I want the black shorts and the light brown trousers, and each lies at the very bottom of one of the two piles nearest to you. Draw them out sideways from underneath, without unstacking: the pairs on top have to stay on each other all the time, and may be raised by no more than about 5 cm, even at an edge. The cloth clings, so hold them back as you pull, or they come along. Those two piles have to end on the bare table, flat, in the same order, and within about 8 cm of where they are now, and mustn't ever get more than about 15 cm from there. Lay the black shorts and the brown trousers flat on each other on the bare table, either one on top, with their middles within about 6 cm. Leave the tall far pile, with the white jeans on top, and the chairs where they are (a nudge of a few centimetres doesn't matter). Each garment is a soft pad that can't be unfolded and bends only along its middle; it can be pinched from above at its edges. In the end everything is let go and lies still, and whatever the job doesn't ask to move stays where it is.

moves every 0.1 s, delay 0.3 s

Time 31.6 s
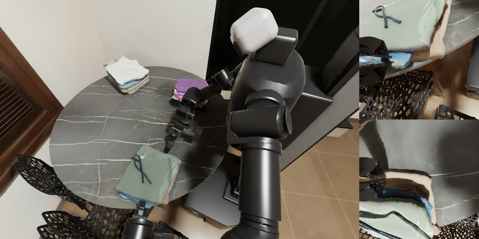C550 R481707360461579452473441424002e570646446 L454705293486578560475556421010e528609249

L502502499
R500498500 L502501499
R499496501 L502501499
R499496501 L502502499
R498498502500500500523 L501502499
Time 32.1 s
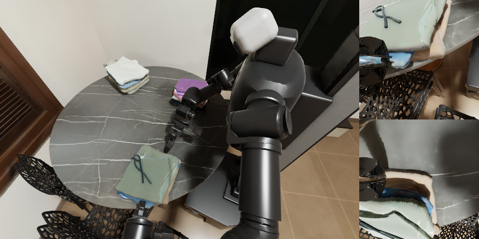C550 R480707361461579452473441424002e570646446 L454705293486578560475556421010e528609249

R498500502500500500523 L501502499
R498502502500500500517 L502501499
R499503501500500500506e495495506 L502501499
R500504501e495495506 L501501499
R502506502 L501501499
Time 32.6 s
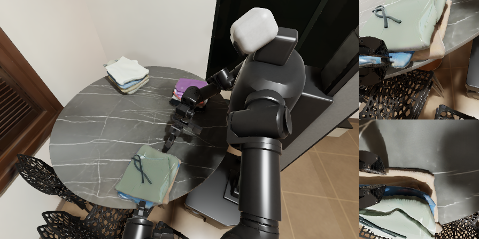C550 R480705361461578452473440425020e569645446 L454706293486578561475556421010e528609249

R502506501 L501501499
R501506501 L501502499
R501507501 L501502499
R501505501 L502501499
R502505500 L501501499
